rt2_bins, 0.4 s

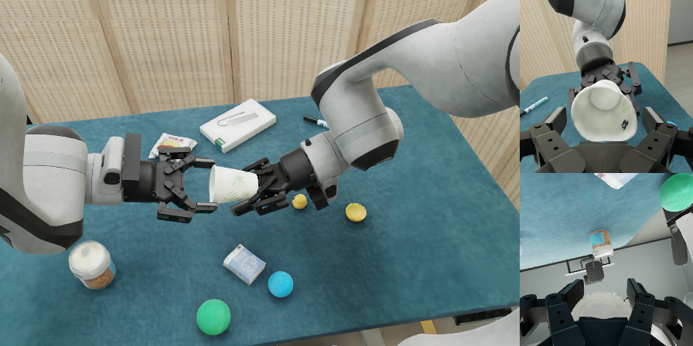R 425 8 158, -25 91 -32, -95 -17 25, 51. L 430 51 200, 10 -96 -26, -99 -6 -15, 85. Camera -29 -12 771, 65 -4 -76, -6 -100 0

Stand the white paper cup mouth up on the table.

0 128 128 128 128 128 128 102 129 119 126 128 128 128 0
